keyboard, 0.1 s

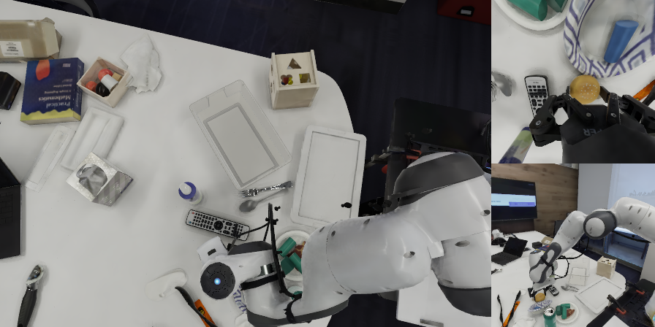R -54 968 -65, 1 100 2, -27 2 -96, 72. Camera 992, 0 96 26, 100 0 0

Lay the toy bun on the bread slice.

> x40
